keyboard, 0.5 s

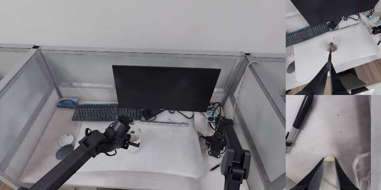R 406 988 535, -7 100 -3, -92 -5 38, 27. L -82 707 433, 20 77 60, 95 1 -32, 9. Camera 1009, 0 71 71, 100 0 0

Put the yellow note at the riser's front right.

R> a7 r55 s19 x6 L> d19 f3 w7 i3 q1 l1 x9
